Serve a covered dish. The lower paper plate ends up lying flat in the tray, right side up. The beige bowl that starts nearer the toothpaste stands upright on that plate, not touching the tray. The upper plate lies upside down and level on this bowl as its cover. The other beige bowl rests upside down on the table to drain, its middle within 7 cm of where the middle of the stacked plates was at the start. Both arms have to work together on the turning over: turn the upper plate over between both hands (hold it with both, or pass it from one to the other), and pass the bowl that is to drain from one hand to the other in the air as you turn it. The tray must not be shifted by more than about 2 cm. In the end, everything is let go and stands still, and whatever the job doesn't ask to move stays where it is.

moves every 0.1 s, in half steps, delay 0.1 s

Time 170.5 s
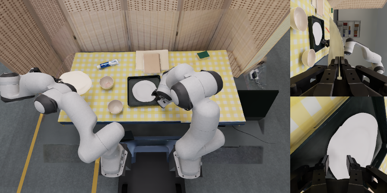C562 R511797408451578539438437548034e549649338 L354735408599514508514401501003e381691353

R473386514501488498500
R445398522502482494500
R444422521502482494500
R432450529499480492500
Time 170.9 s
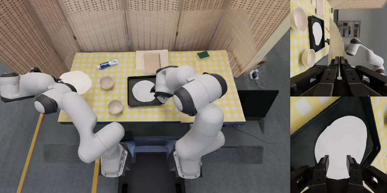C562 R507786410450580534433440543034e549645331 L354735408599514508514401501003e381691353

R425468537498478490500
R418478546497476487500
R438486540499486492500
R435492545499486492500
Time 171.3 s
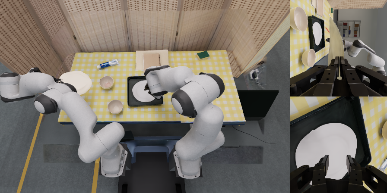C562 R497782413451583527424444533034e547646331 L354735408599514508514401501003e381691353

R432496548499482489500
R421494554499478486500
R438490547499486492500
R434490549499486492500
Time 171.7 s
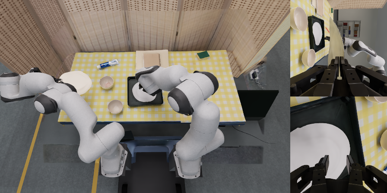C562 R486782417453586520417449524034e544648335 L354735408599514508514401501003e381691353

R434490552499482489500
R424488557497478487500
R439488546498486493500
R435488547496484492500
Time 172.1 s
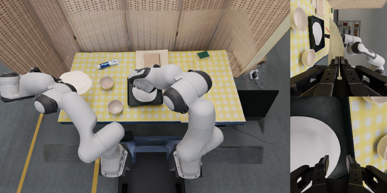C562 R476783422457589515412455514034e539652338 L354735408599514508514401501003e381691353

R432490548495482491500
R421486554495476488500
R439486546495484493500
R435486550496484492500
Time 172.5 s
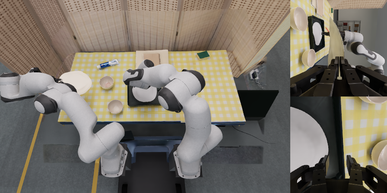C562 R466783426461591509408460503034e534656341 L354735408599514508514401501003e381691353

R434488552496482489500
R424486557494478485500
R441484550495484491500
R435484553496484489500
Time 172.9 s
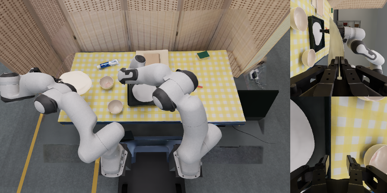C562 R456783430465594504407465493034e528662344 L354735408599514508514401501003e381691353

R433486556496482486500
R426484561496478483500
R441482555496486489500
R446484556498488490500
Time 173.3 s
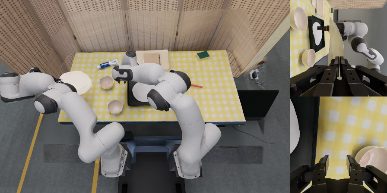C562 R446783434470595498406470481034e523669348 L354735408599514508514401501003e381691353

R454484555499488489500
R458482554497488487500
R461478551499490489500
R468478549499494492500
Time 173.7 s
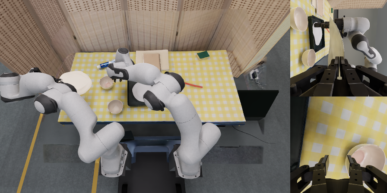C562 R438784438474596495407474473034e518677352 L354735408599514508514401501003e381692353

R476478545499498492500
R484476541499498492500
R490474541501500493500
R491472539501500493500
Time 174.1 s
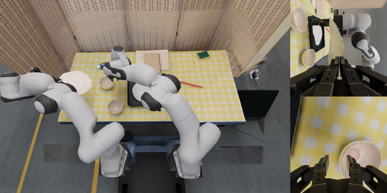C562 R433785440477597493408476468034e515685354 L354735408599514508514401501003e381692353

R492472538501500493500
R493472536501502493500
R498472534501502493500
R503472534501504496500
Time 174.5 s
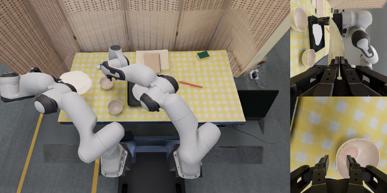C562 R430785442479597491409477465034e513690355 L354735408599514508514401501003e381692353

R509470530501506496500
R513470529501508496500
R514468527501508496500
R515466526501508496500
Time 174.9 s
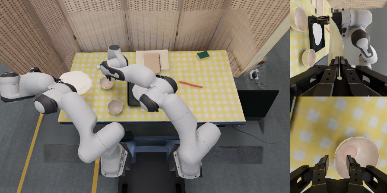C562 R429785443480598491409478464034e513692356 L354735409599514508514401501003e381692353

R513470521501506498500
R510480516
R508490506
R507498501
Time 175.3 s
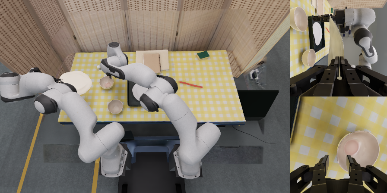C562 R430781446481598493408479466034e513692357 L354735409599514508514401501003e381692353

R503502497
R499502494
R498502493
R497502495
R498502496
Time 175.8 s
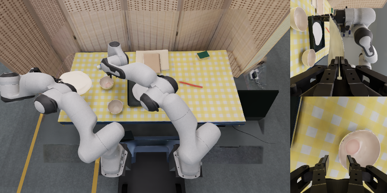C562 R431781446481598493408479467034e513692357 L354735409599514508514401501003e381692353

hold
hold
hold
hold
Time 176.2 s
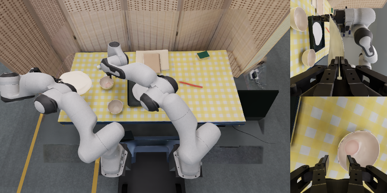C562 R430781446481598492408479467034e513692357 L354735408599514508514401501003e381692353

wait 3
R497508500
R494518501
R489534501
R487546503
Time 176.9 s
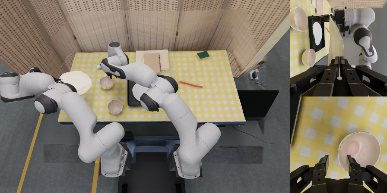C562 R430782445481598492408479467034e513693357 L354735408599514508514401501003e381692353

R485548506
R484546507
R482538509
R481530510
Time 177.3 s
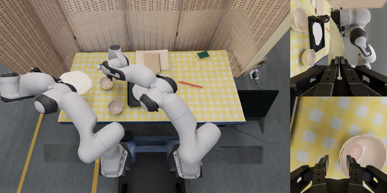C562 R430788444481598491408479467034e513695358 L354735408599514508514401501003e381692353

R480524512
R480520512
R480520512
R480520512
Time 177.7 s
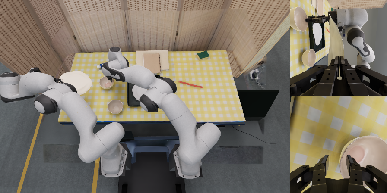C562 R430792444481598491408479467034e512697358 L354735408599514508514401501003e381692353

R481518513
R481512513
R481508513
R483504512
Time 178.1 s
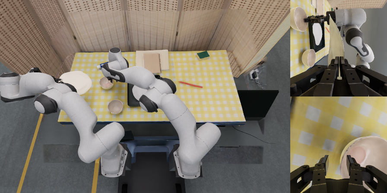C562 R429794444481598491408479467034e512699358 L354735408599514508514401501003e381692353

R483504512
R484504513
R487504510
R491504508
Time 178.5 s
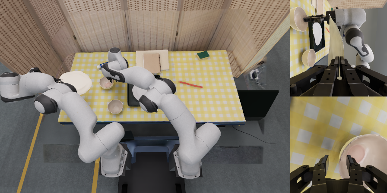C562 R428794444480598491408479467034e512700358 L354735408599514508514401501003e381692353

R495504506
R499502504
hold
R503498500
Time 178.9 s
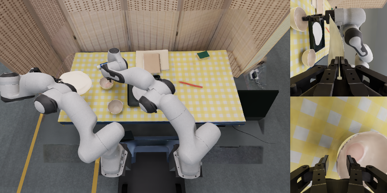C562 R427795445480598493408479466034e511702358 L354735408599514508514401501003e381692353

R503496500
R503496497
R501498496
R501498496
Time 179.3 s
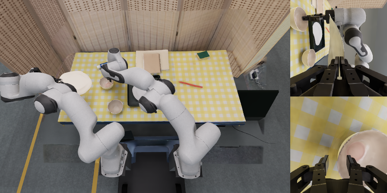C562 R427795446480598493408479466034e511702358 L354735408599514508514401501003e381692353

R501498496
R501498496
R503498497
R503498497498500499466
R503498497498500499466
R503498497498500499469
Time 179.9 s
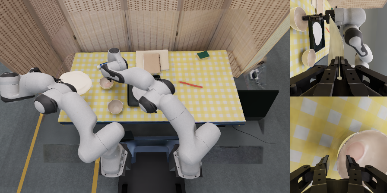C562 R427795446480598493408479467027e511702358 L354735408599514508514401501003e381692353

R503498497498500499477
R503492497498500499486
R503486497498500499494
R503456497498500499495
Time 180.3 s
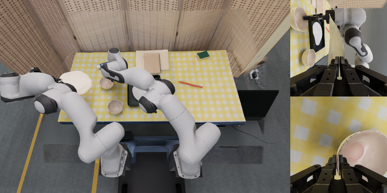C562 R427794445480598493408479467006e511702358 L354735408599514508514401501003e381692353

R503426497498500499495
R518402494
R533388491
R564414483
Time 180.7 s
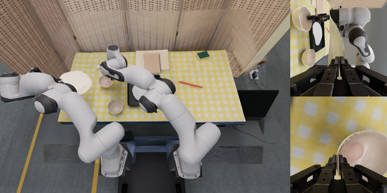C562 R427786446480598493408479467006e512698358 L354735408599514508514401501003e381692353

R590444470
R597474464
R606492460
R608500460500494503495
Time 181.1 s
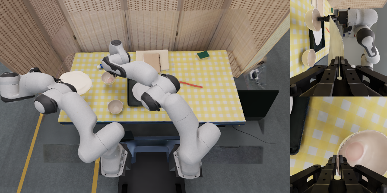C562 R436777445482598493407480469006e515686355 L354735408599514508514401501003e381692353

R609500456500494503495
R611498454500494503495
R610494451502494504495
R608492451502494504495
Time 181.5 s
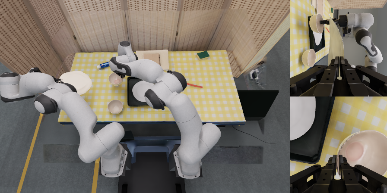C562 R451779443482598492407481470006e521675352 L354735408599514508514401501003e381692353

R608492451502492504495
R605492452502492504495
R604492453502492504495
R604494453502494504495
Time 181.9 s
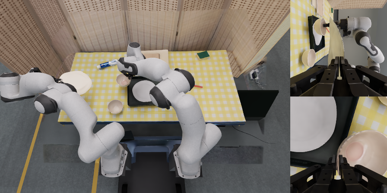C562 R466778440482598492407481470006e527666349 L354735408599514508514401501003e381692353

R602494455503494505495
R601494454505492504495
R601496454505492504495
R599496452503492503495
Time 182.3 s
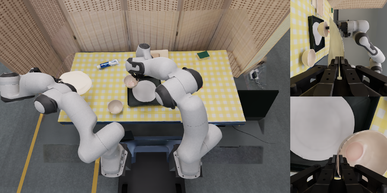C562 R481779436482598492407480470006e534660346 L354735408599514508514401501003e381692353

R595498454503492503495
R590514457505492504495
R580526460505492504495
R569534464505492504495
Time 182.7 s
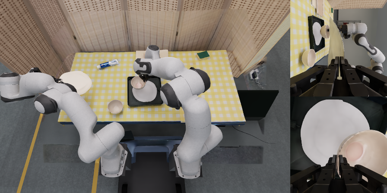C562 R495780433482598491407480470006e539655343 L354735408599514508514401501003e381692353

R550542468503492503495
R532540474503492503495
R517536480506492502495
R507534485506492502495
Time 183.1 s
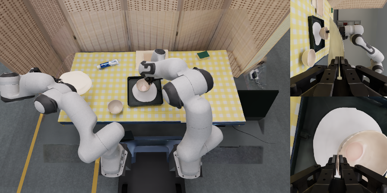C562 R504785430481598491407479471005e541654343 L354735408599514508514401501003e381692353

R505532488506492502495
R503532490503490503495
R501528493503490503495
R499528494503492503495
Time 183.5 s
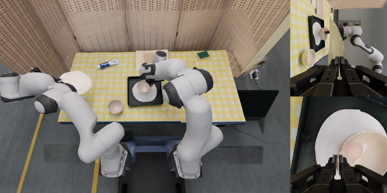C562 R505788429481598492407479470005e541655344 L354735408599514508514401501003e381692353

R498530496504492501495
R497530495504492501495
R495526493503492503495
R494522495503492503495
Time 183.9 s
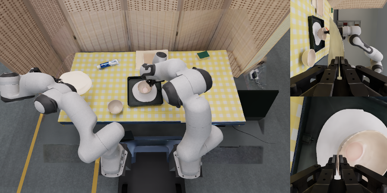C562 R506790429481598492407480470005e540656345 L354735408599514508514401501003e381692353

R494516495503492503495
R494512495505492504495
R493512496505492504495
R494512495503492503495
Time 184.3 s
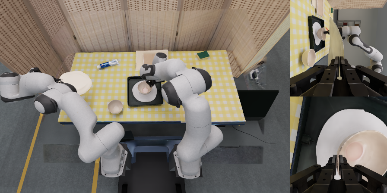C562 R506791429481598492407480470005e540656345 L354735408599514508514401501003e381692353

R497512495502492501495
R498508496
R501504498
hold
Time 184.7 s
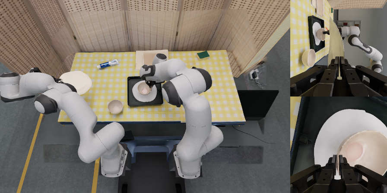C562 R505793428480598492408479467005e541657346 L354735408599514508514401501003e381692353

hold
hold
R501500498501500498529
R501500498501500498529
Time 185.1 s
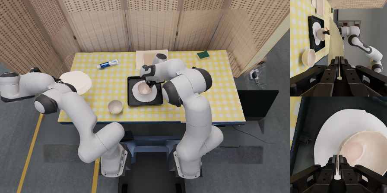C562 R505793428480598492408479466006e541657346 L354735408599514508514401501003e381692353

R501500498501500498527
R500500500500500500519
R500498500500500500511
hold
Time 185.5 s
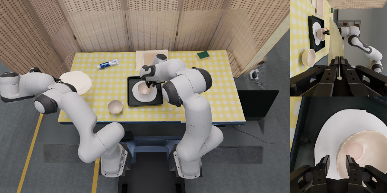C562 R505793428480598492408479467033e541657346 L354735408599514508514401501003e381692353

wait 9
R502488501 L516502503
R503478503 L530506504
R509456502 L559514507
R517436501 L586520512
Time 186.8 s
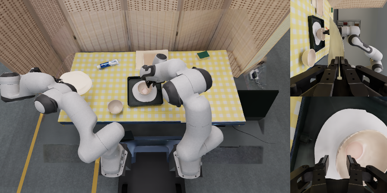C562 R505792428480598493408479466034e541656345 L355735408599514507514401501003e382691353

R523424498496502502500 L601520513
R537420489494504508500 L609518515
R548420483491506511500 L615516512499492502497
R558422478491506514500 L616514508497492500497
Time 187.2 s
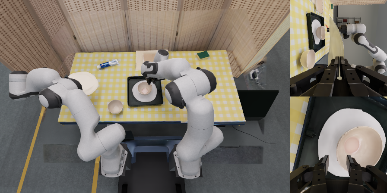C562 R507783430479597494409478466034e544652342 L366740411599514504514401501003e389686358

R547442474491504514500 L592510501498490499497
R550446468492506519500 L594510500500490500497
R551446464491506524500 L598514498500490500497
R559444460488506527500 L608518498499492502497
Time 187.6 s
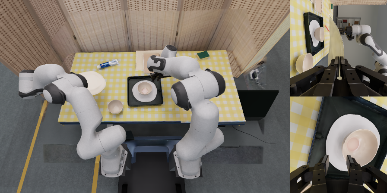C562 R515774430473596493409472469034e550648337 L378742413599513505513401502003e398679360

R549452466491504521500 L593514497499494502497
R551448467491506524500 L601516498
R548444467491506526500 L603518497
R552440465491506529500 L613520498
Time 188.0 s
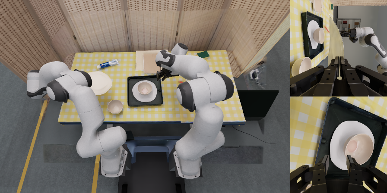C562 R524767427463593490412462473034e555645333 L388745415599513506513401503003e405674361

R543450470492504525500 L598516495
R545448470492504525500 L603516495
R545444467493504528500 L606516497
R549440466491506529500 L615520499
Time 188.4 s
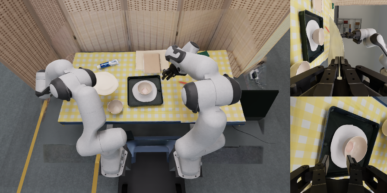C562 R532760424454588488415452476034e560643329 L400748416599514506514401503003e411670361

R540450471494506526500 L601514498
R543446473494506526500 L605516499498494499497
R544444472493506528500 L608516501498492499497
R548438470493506530500 L615518502498492499497
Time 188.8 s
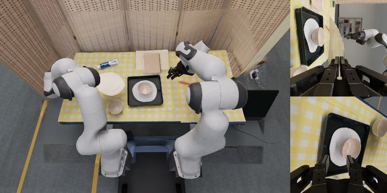C562 R540753422444582487420443481034e563642326 L411751417599514505514401503003e416666360

R539448478494504526500 L599514499498492499497
R541446482495504527500 L604514500498494499497
R538442485495504527500 L607516500497494500497
R543438486494504529500 L617520500497494500497
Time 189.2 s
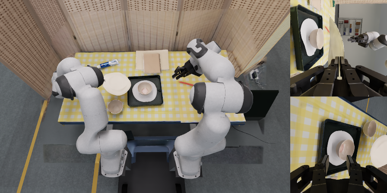C562 R548747418436575487426434485034e566641323 L422754418599514506514401503003e421664359

R535448490496504523500 L601516498497494500497
R526456493496504520500 L605516496496494499497
R517462496496502517500 L606516497496494499497
R512464495497500516500 L615520496496494499497
